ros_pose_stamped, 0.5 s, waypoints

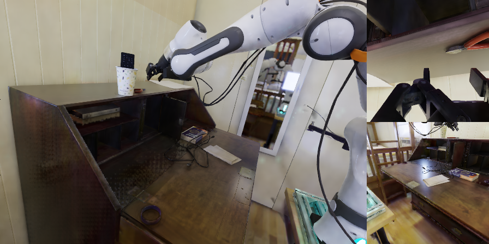R 829 -195 319, 66 -35 -66, 48 88 2, 60. Camera 366 587 421, 31 -90 -32, -91 -38 17
pose: {position: {x: 0.8294, y: -0.1947, z: 0.3194}, orientation: {x: 0.231, y: 0.883, z: -0.095, w: 0.398}}
gripper: {position: 0.0599}

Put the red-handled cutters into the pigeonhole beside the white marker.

pose: {position: {x: 0.8937, y: -0.1907, z: 0.2695}, orientation: {x: 0.279, y: 0.871, z: -0.126, w: 0.385}}
gripper: {position: 0.0605}
